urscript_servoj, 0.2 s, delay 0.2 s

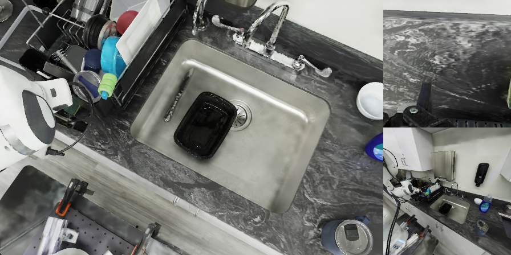R joints 9 2 21 -158 -27 164 53, 348 215 79, 14 -5 -99, -3 100 -5, 87. Camera 255 -222 943, 26 15 -95, 48 -88 0
servoj([0.1634, 0.0427, 0.3651, -2.7569, -0.4769, 2.8653, 0.9185])
rq_move(4)

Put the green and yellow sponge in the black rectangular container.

servoj([0.2382, 0.1426, 0.3536, -2.6562, -0.6377, 2.8972, 1.1252])
rq_move(3)
